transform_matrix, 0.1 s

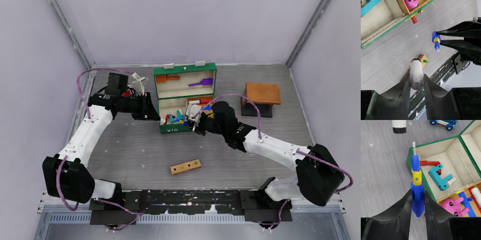R 269 7 178, 38 85 -36, 92 -31 24, 16. L 275 128 224, 29 -72 -63, -35 -70 63, 16. Camera -159 17 955, 50 2 -87, 0 -100 -2
right matrix: -0.096 0.920 0.380 0.269 0.423 -0.307 0.852 0.007 0.901 0.242 -0.360 0.178; gripper: 0.016
left matrix: 0.893 -0.345 0.288 0.275 -0.037 -0.696 -0.717 0.128 0.448 0.630 -0.634 0.224; gripper: 0.016

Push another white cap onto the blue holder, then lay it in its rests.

right matrix: -0.095 0.920 0.380 0.269 0.425 -0.308 0.851 0.007 0.900 0.242 -0.362 0.178; gripper: 0.000
left matrix: 0.882 -0.397 0.253 0.285 -0.052 -0.616 -0.786 0.109 0.468 0.680 -0.564 0.250; gripper: 0.000
